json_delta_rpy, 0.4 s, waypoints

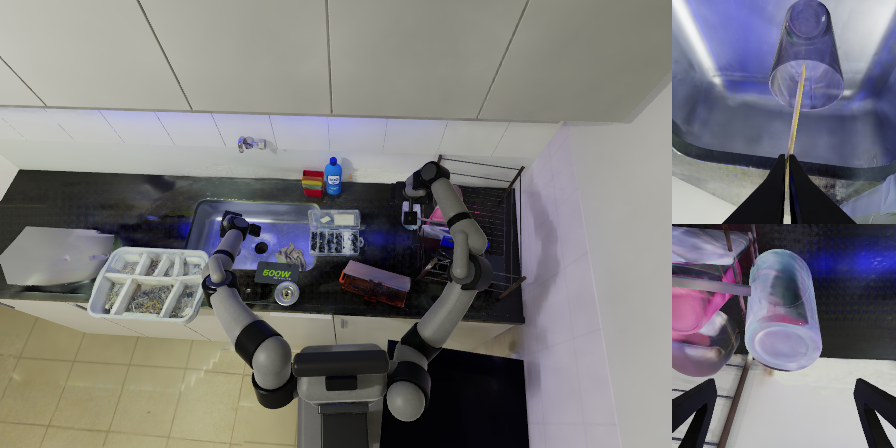R 556 -258 227, 25 -17 -95, 18 98 -13, 88. L 560 423 47, 18 48 -86, -98 12 -13, 3. Camera -92 -3 1282, 47 0 -88, -4 -100 -2

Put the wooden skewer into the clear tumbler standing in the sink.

{"right": {"position": {"x": -0.2, "y": -0.6, "z": 0.0}, "rotation": {"roll": 0.5, "pitch": 0.0, "yaw": 0.0}, "grip": 1.00}, "left": {"position": {"x": -1.4, "y": 23.5, "z": 3.0}, "rotation": {"roll": 6.4, "pitch": 3.6, "yaw": -6.8}, "grip": 0.00}}
